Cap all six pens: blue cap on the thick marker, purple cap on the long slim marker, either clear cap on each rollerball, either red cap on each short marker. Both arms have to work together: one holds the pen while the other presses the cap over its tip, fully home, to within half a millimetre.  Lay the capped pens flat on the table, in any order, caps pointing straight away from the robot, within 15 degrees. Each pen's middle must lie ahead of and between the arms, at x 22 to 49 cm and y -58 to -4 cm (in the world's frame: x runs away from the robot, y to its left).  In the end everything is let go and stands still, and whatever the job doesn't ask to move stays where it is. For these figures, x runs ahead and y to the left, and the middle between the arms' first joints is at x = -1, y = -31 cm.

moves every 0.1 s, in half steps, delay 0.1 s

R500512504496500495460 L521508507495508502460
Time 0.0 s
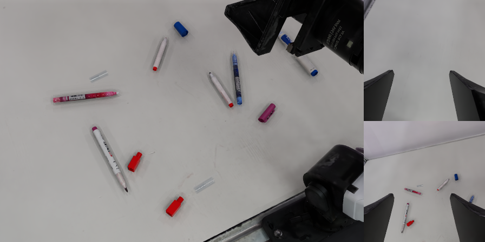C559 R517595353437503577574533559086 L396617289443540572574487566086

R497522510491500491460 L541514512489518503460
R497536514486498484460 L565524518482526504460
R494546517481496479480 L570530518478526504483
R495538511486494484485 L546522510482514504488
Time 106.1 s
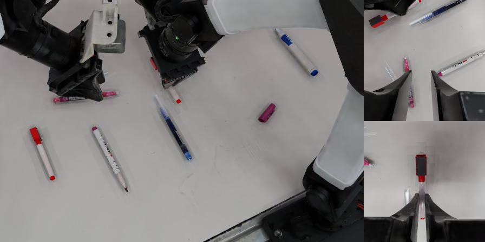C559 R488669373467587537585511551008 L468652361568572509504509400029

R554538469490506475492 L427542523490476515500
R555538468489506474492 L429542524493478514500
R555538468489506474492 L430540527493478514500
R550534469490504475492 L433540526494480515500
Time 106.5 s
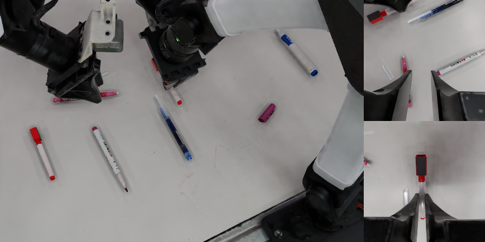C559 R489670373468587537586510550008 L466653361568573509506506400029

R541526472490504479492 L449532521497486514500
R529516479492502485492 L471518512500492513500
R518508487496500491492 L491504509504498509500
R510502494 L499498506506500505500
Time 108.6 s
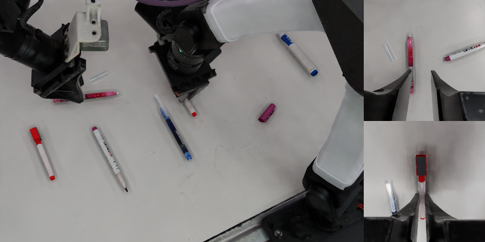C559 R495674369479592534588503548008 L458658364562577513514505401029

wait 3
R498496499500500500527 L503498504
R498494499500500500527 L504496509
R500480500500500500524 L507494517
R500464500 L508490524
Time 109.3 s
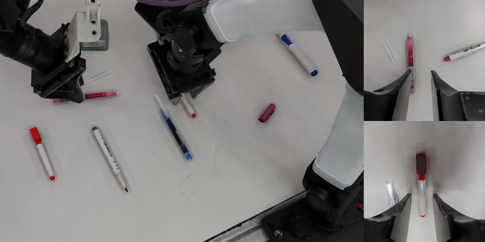C559 R495674369478592534587503548033 L458657364562577513514505401029

R500444500 L510502528
R497428501 L510528521491500500500
R496422503 L510550512484500501500
R500438500 L509554505484502501500
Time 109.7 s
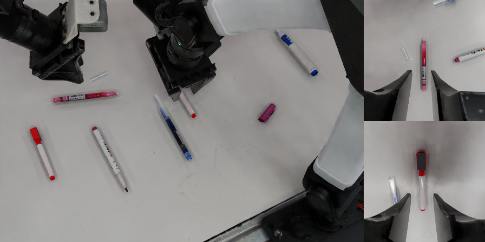C559 R495670369478592534587503549034 L459651369563576518515511402029

R505450496 L509552500486502502500
R505460494 L508546497488502501500
R505458496 L508544497491500500500
R501456498 L507546499491500500500
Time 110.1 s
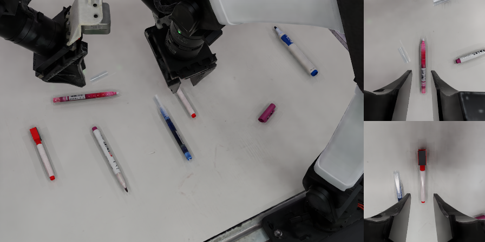C559 R495665369479592533587503549034 L459654370563577515514508401029

R500456500 L507550499491500500500
R500456500 L507554499491500500500
R500458500 L507558499491500500500
R500462500 L507556499491500500500
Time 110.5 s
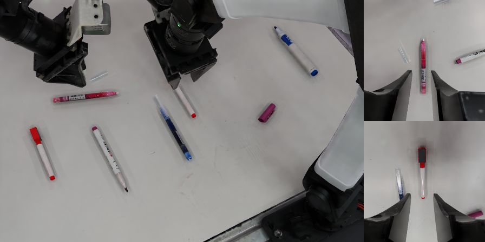C559 R495661369479592533587503549034 L459655370563577515514508401029

R500468500 L506550501491500500500
R500474500 L506548501493500501500
R500476500 L507546499491500500500
R497476501 L507546499491500500500
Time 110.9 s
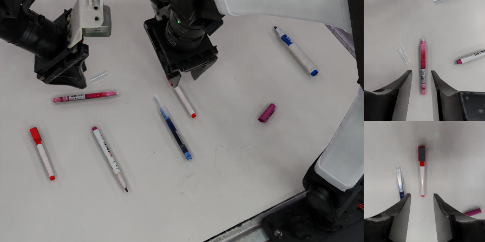C559 R495660369479592533587502549034 L459656370563576515514508401029

R497478501 L507546499491500500500
R497484501 L507542499491500500500
R501494498 L505530498
L503510499
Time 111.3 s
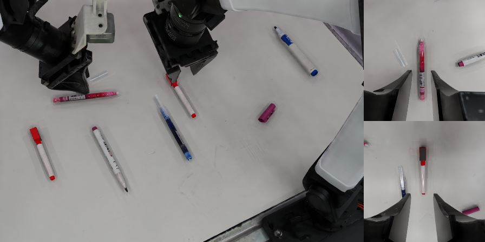C559 R495657369478591534587503549034 L459661370562577512514504401029

L501494503
L501490503
L499490502
L499490502
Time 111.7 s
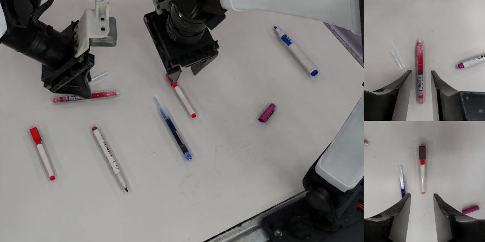C559 R495657369478592534587503549034 L460663370562577511514503401029

L499492502
L499492502
L499492502
L499492502
L499492502
L499492502
L498508504
L497520505504498500500
L497524505
L497530501
L498520504
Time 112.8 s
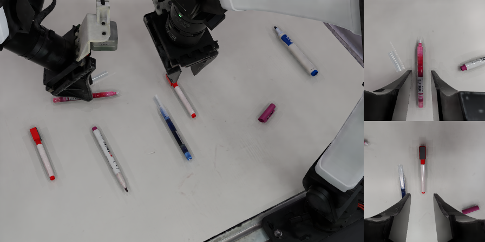C559 R495657369478592534587503549034 L460666370563577512514503401029

L497518505
L497516501
L496516500
L496520498
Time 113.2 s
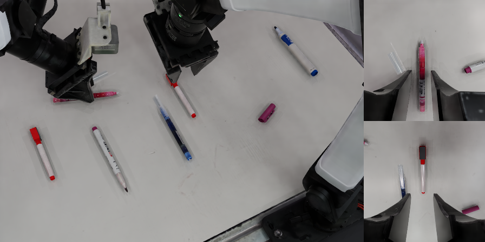C559 R495657369478592534587503549034 L460668371563577513515505401029

L497520496
L498522495
L498524495
L496522494
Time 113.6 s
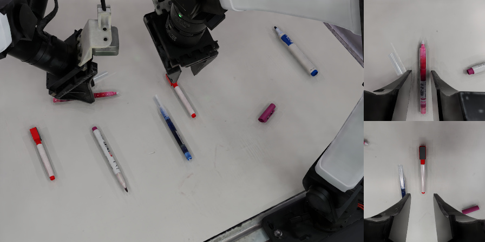C559 R495657369478592534587503549034 L460669371563576514515506401029

L496518494
L496514495
L496514494
L496514494
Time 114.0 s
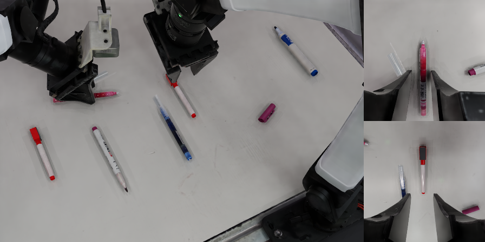C559 R495657369478591534587503549034 L460670371563576514515506401029

L497514492
L496512494
L498510495
L499506497
L499506497
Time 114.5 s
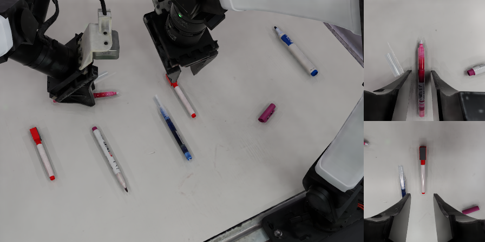C559 R495657369478591534587503549034 L460670370563576514515505401029

L496506498
L496506498
L499506497
L499506497
L499506497
L496506498
L498506499
L498506499
R497502501500496500500 L500500500500500500471
R492502503500490500500 L499494502502500501471
R487502503500484500500 L498494504502500501482
R482504504498476499500 L497492505504500502492
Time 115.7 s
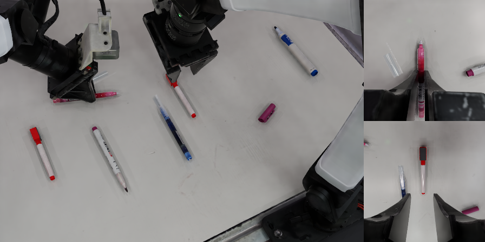C559 R495657369478591534587503550034 L460670370564576513515505401008

R482504504498470499500 L497492505504500502492
R481500506500466500500 L497492505504500502492
R482494509501464503500 L497492505
R486490511503464504500 L497492505
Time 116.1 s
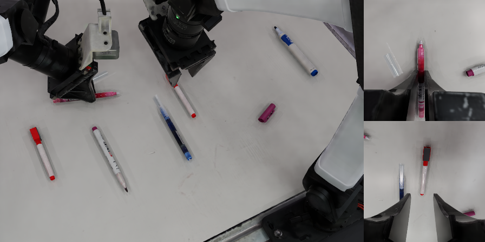C559 R494659368476592530580502560034 L460670370564576513515505401009

R495490511501464503500 L497466505
R503492513501464503500 L498440504
R510492512501464503500 L498428504503492499492
R519494512501464503500 L499416506503484495492
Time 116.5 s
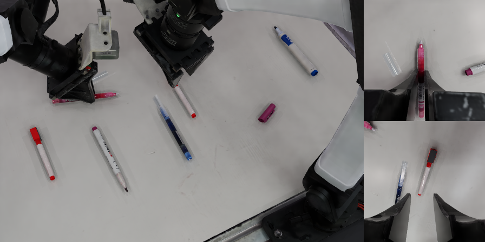C559 R494659367472592525569501572034 L460670370563577513515504401009

R524494510501464503500 L499416506503470490492
R527494505500464504500 L502414505502458488492
R530494502500464504500 L502420505502450483492
R529490501502462505500 L503426515505444482492
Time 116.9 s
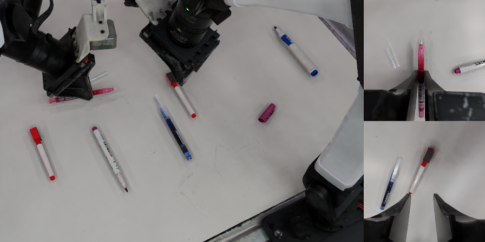C559 R497659368469593520557501582034 L460664368563576517527500404009

R525490499502462505500 L504432518506442480492
R523492498500462504500 L503434520507440481492
R517494498498462504500 L505434521510440480492
R515496497497462501500 L505430521510440480492
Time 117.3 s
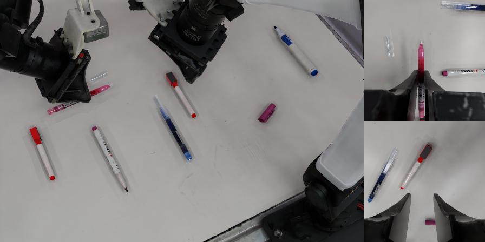C559 R501659369465592516543501590034 L459661365561574530551493414009

R507498495497462501500 L506430519513438480492
R500498496497462501500 L510430516513440480492
R488498498495464502500 L510434512513440480492
R479498502495464502500 L510434512513440480492
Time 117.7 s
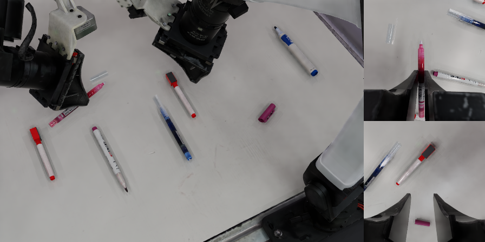C559 R502659369463592511527500596034 L458658362554571545572488432009

R465498507495464502500 L507436513513438480492
R453496507496464503500 L506438510511438479492
R443496506496464503500 L507438508513438480492
R432496501495462502500 L505440507513438480492
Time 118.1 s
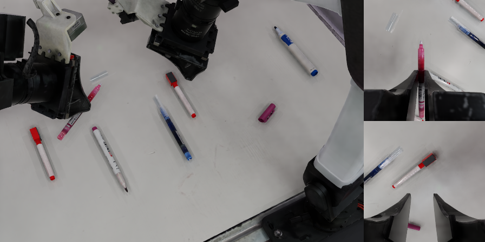C559 R498660371463593505513500599034 L458656357544570556587483453009

R426496500495462502500 L504442506513438480492
R423496501495462502500 L502442505513436480492
R421498500495464502500 L499444506513436480492
R420498499493464501500 L500446504511436479492
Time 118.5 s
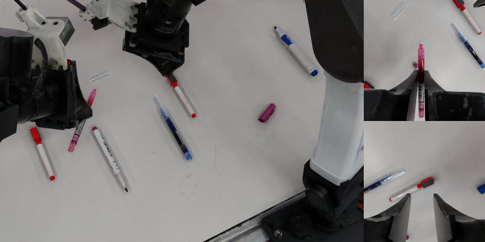C559 R488661372463593499496499600034 L458654352532569565595477478009

R418500498493464501500 L499448506511436479492
R420500499491464500500 L497450505511434479492
R423502496491464500500 L496452503511434479492
R427504494491464500500 L493454501511434479492
